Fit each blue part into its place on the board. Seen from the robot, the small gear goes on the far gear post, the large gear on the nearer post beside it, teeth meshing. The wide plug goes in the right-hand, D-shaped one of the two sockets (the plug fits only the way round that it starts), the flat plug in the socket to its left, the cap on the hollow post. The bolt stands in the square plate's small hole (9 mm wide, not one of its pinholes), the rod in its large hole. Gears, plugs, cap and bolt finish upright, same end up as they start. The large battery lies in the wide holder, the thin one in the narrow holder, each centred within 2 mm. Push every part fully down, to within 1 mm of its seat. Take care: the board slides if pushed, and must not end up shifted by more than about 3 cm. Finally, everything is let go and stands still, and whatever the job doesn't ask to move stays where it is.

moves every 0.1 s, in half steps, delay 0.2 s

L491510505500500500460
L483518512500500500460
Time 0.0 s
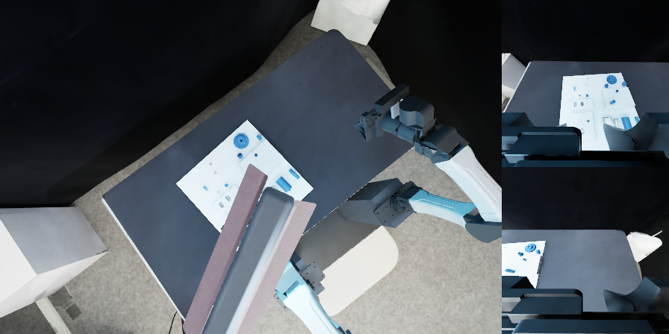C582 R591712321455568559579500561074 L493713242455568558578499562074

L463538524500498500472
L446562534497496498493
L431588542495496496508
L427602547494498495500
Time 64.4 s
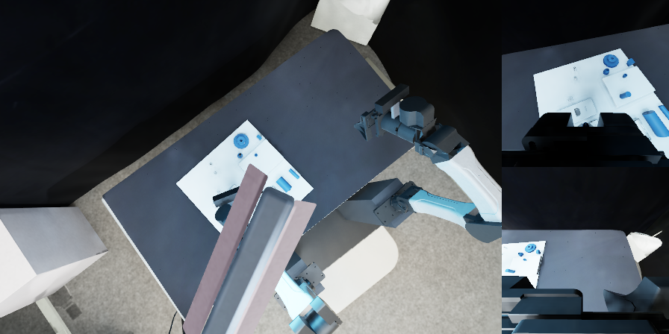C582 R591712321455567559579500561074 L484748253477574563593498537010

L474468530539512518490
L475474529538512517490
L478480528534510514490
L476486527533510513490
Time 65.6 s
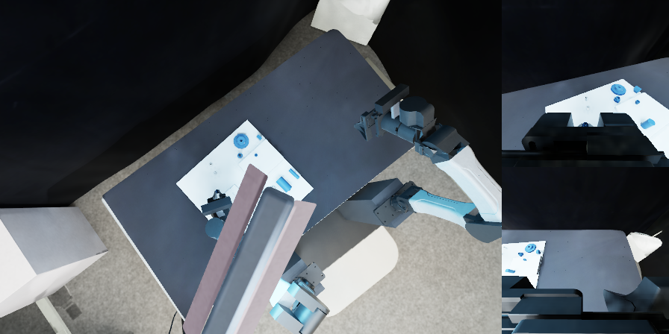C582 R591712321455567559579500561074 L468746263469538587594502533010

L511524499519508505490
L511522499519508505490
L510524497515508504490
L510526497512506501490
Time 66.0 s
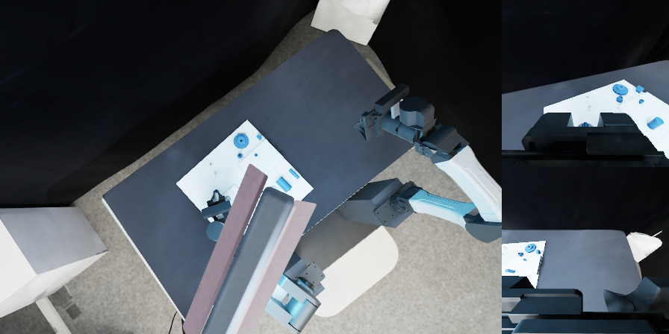C582 R591712321455567559579500561074 L467751263469533589595502532010

L511522496509506502490
L512520494507506501490
L515512494506506499490
L516506492504506498490
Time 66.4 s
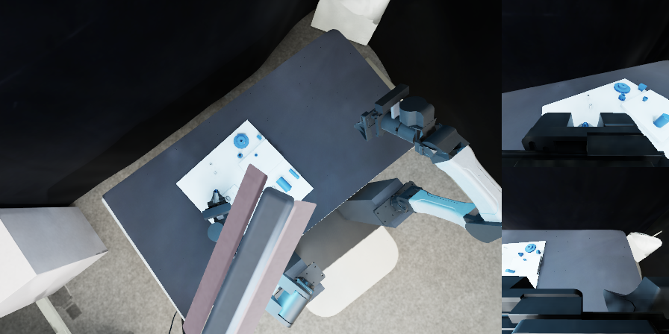C582 R591712321455567559579500561074 L466756263469529591595502532010

L518504494504506498490
L519506492502506497490
L519506492502504497490
L520508490501504496490
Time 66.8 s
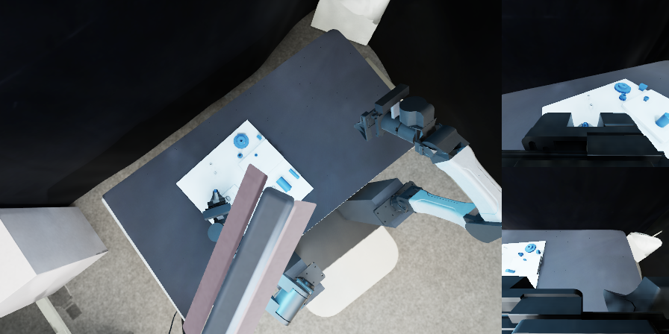C582 R591712321455567559579500561074 L466756263469527591595503531010

L516506492501504496490
L508500496
L503494500
L500494500
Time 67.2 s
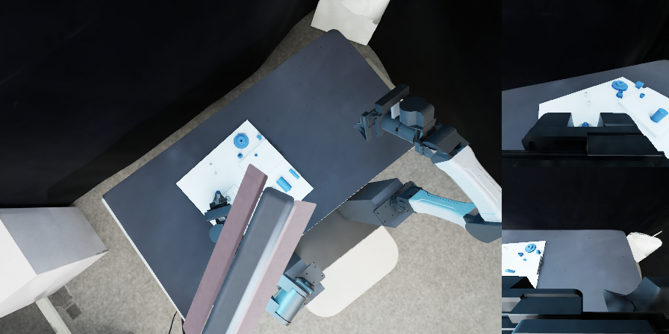C582 R591712321455567559579500561074 L468758262471528592595501530010

L502496501
hold
hold
hold
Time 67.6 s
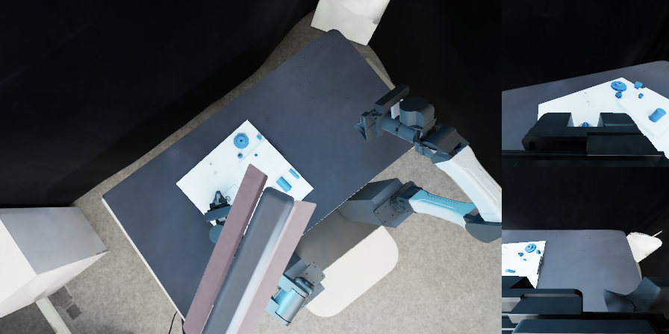C582 R591712321455567559579500561074 L468757262472527592596501529010

hold
hold
L499496502
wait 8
L498502499499500504490
L497506498498502506490
L497510498496502505490
L497512498
L498514499
L500516500498500499490
L500518500
L500520500
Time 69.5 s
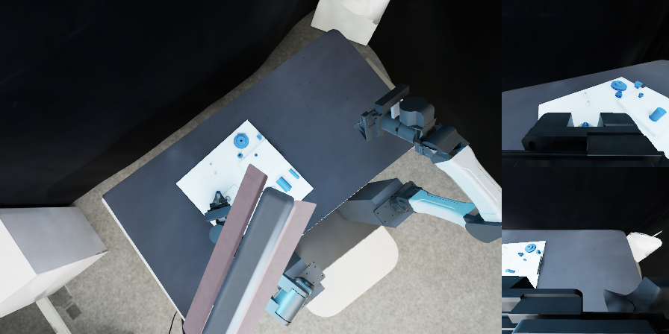C582 R591712321455567559579500561074 L468757262472527592596502529010

L498522499497500498490
L500526500
L500528500495500496490
L500530500495500496490
L498532499494500495490
L497532500495500493490
L497532500495500493490
L497532500495500493490
L499530502497500495490
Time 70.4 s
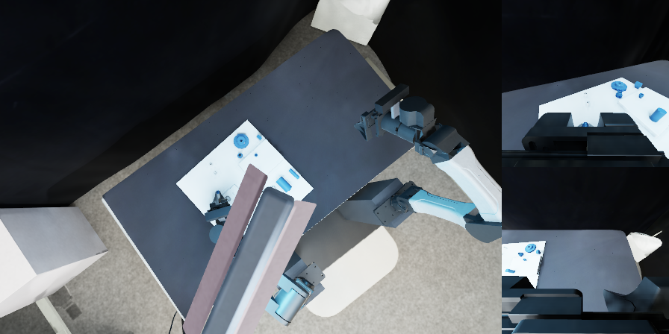C582 R591712321455567559579500561074 L468757262472527592596502529010

L499528502495500496490
L496520502
L496512502
L497510500
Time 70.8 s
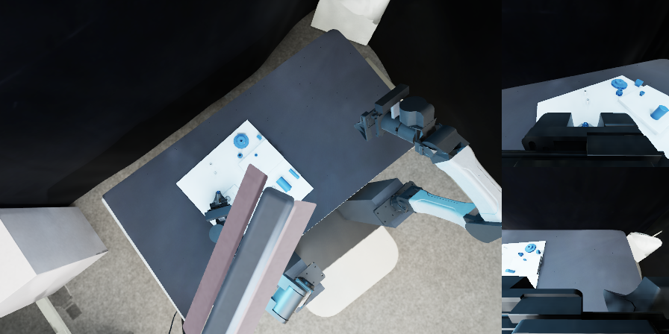C582 R591712321455567559579500561074 L468760262472528592596501529010

L498506499
hold
hold
hold
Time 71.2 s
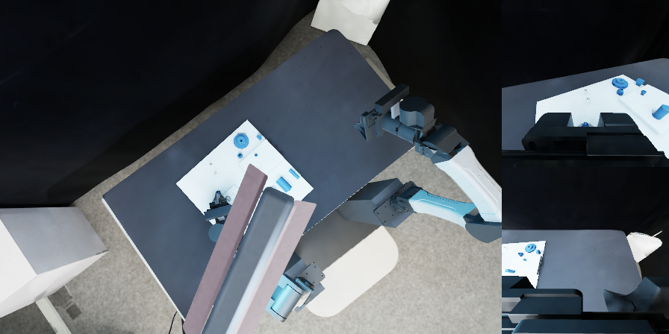C582 R591712321455567559579500561074 L468761262472529592596501529010

L500500500498500499514
L501500498498500499512
L501498498500500500512
L501494498
L500480500
L500464500
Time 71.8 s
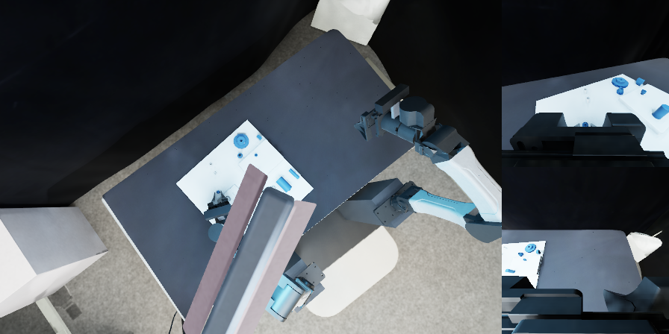C582 R591712321455567559579500561074 L468761262473530591596500529021

L500446500500500500527
L498424503500500503527
L499410517499498504515
L505412529496498505500
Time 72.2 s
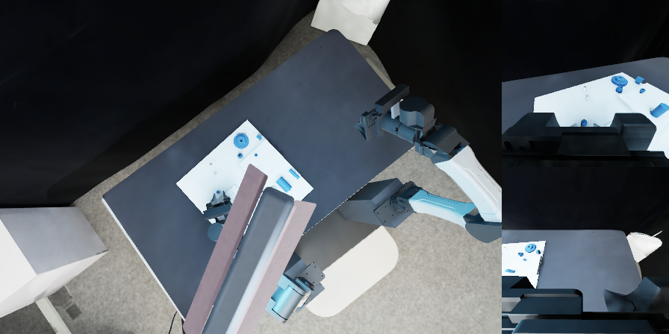C582 R591712321455567559579500561074 L468760262474533591596497529051

L522438550490496500500
L536462567485496496500
L540480572481494492500
L537488570477490490500
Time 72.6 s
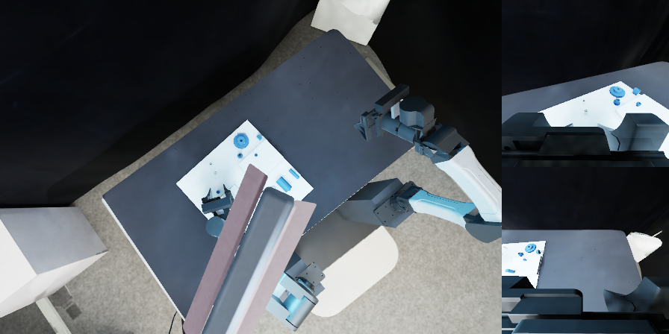C582 R591712321455567559579500561074 L469750268473534590596500528049

L527496562477486490500
L524510557474484487500
L526528551471484485500
L529532548470486484500
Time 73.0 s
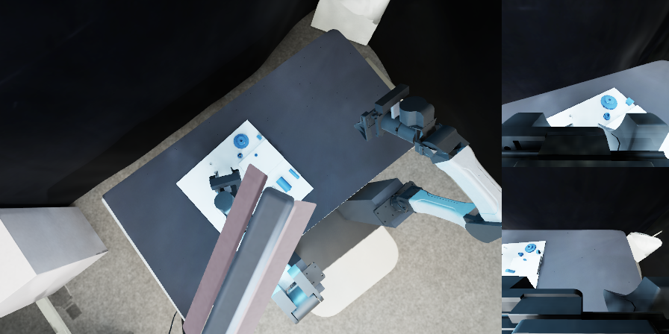C582 R591712321455567559579500561074 L475745283474541588596502528049

L530528546472486483500
L530522546474486485500
L529518548476486486500
L529520548476488489500
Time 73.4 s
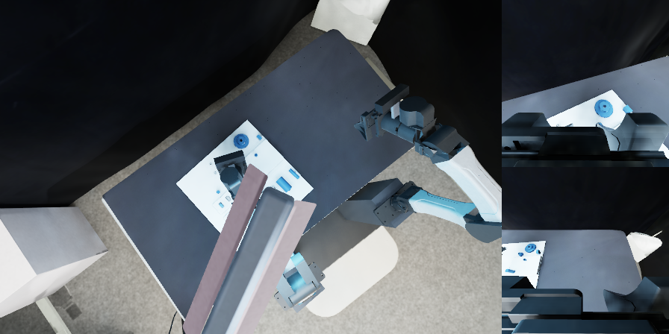C582 R591712321455567559579500561074 L480746295473552581595501531049

L531522548476488489500
L533524549476488489500
L532532540479490488500
L531540532482490491500
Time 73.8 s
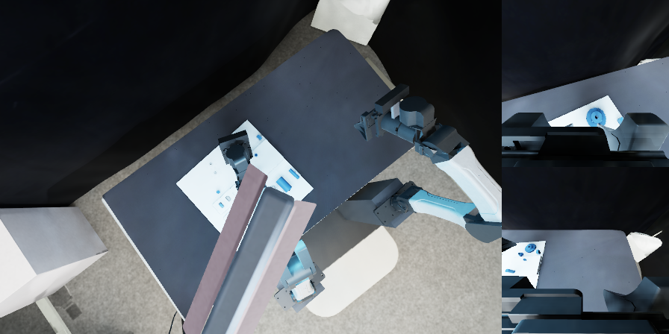C582 R591712321455567559579500561074 L485747307473561574594501534049

L524552511485492490500
L516558500488492493500
L509548495494492495500
L505534497497494498500
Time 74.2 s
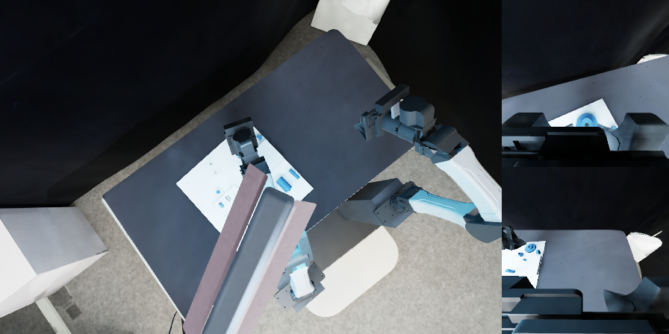C582 R591712321455567559579500561074 L489752313474567570594500535049

L505522497
L507520498
L507520498
L507520498
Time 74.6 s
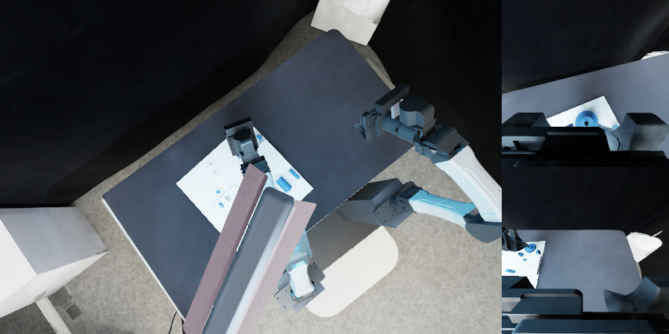C582 R591712321455567559579500561074 L489754312473568568593501537049

L508520499
L508520499
L506518499
L503512502
L499504504
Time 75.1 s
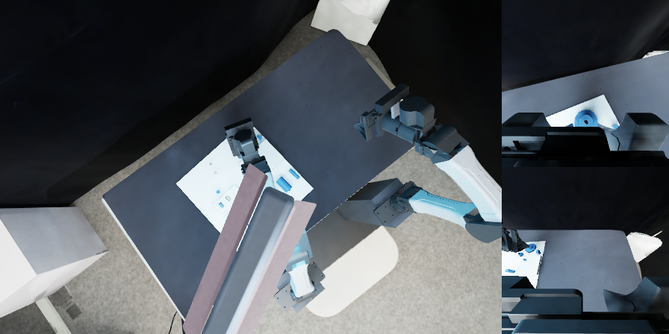C582 R591712321455567559579500561074 L490756312473569567593500537049

L496498505
L498496503
hold
hold
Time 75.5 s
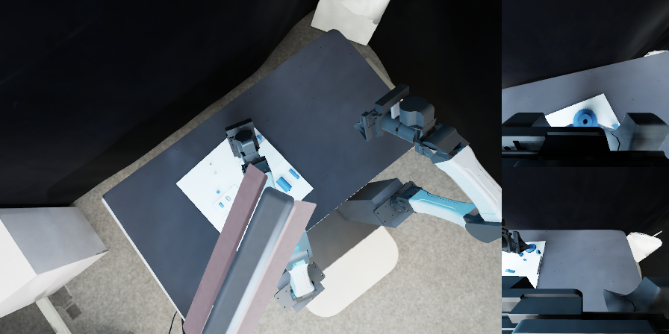C582 R591712321455567559579500561074 L490757312473568568593500538049

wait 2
L498506506
L494512513
L493518515
L492518517498500499500
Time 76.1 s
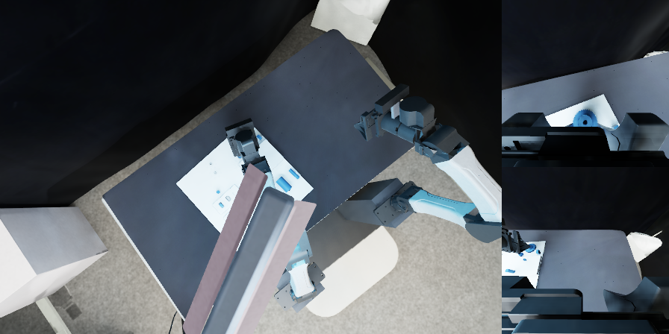C582 R591712321455567559579500561074 L490757312473568568593500538049

L492502517
L492488519
L493492515
L493494515
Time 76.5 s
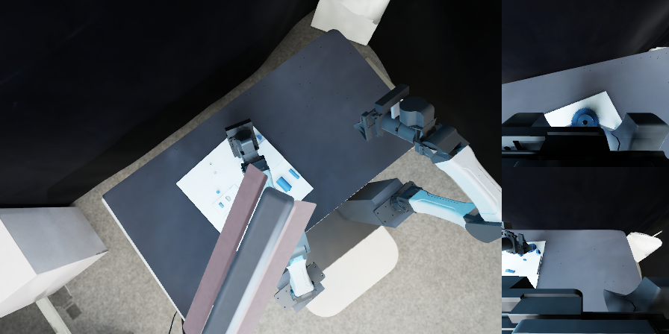C582 R591712321455567559579500561074 L490763312473571566593500538049

L494494513
L493494512
L494494511
L494494511
